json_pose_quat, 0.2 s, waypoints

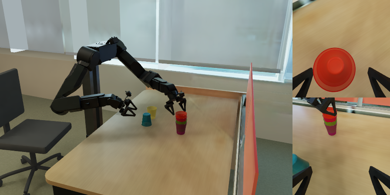R 340 -235 180, 85 25 -47, 29 -96 0, 99. L 600 -96 160, 50 -35 -79, -56 -83 1, 98. Camera 935 -1673 843, -32 88 -34, 94 34 0
{"right": {"position": [0.340, -0.235, 0.180], "rotation": [0.073, -0.848, -0.124, -0.509], "gripper": 0.099}, "left": {"position": [0.600, -0.096, 0.160], "rotation": [0.100, 0.905, -0.277, 0.307], "gripper": 0.098}}

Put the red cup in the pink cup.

{"right": {"position": [0.341, -0.235, 0.180], "rotation": [0.073, -0.848, -0.125, -0.510], "gripper": 0.100}, "left": {"position": [0.599, -0.067, 0.222], "rotation": [0.099, 0.897, -0.278, 0.329]}}
